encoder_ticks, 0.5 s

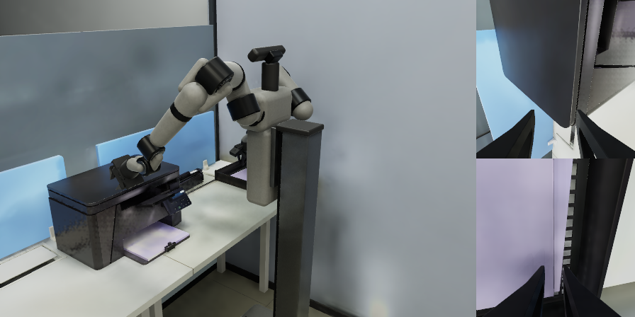R joints -38 55 -56 -57 -15 -10 -39, 489 -452 65, 22 1 -98, 98 -1 22, 16. L joints -64 116 -95 -115 -13 -8 8, 318 456 307, 77 2 -64, -64 -2 -77, 36. Torso joints 705. Base. Camera -739 1183 836, 57 -75 -34, -79 -61 0
1612,2676,1406,1395,1880,1937,1606,16,1323,3368,961,742,1904,1953,2139,36,705,0,0,2048

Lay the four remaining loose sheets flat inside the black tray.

1488,2852,1257,1136,2023,2007,1527,16,1323,3368,961,742,1904,1953,2139,38,705,0,0,2048
